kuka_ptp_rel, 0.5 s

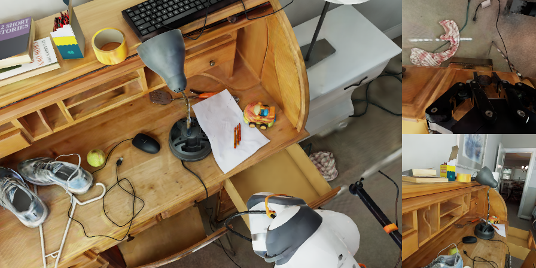R joints -86 49 24 -134 33 193 -115, 217 -428 39, 21 -10 -97, -16 98 -14, 31. Camera 32 -61 1311, 46 -16 -87, -33 -94 0

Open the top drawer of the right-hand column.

PTP_REL {A1 0.00, A2 -0.02, A3 0.01, A4 -0.07, A5 -0.06, A6 0.05, A7 0.06}
GRIP(0.0)
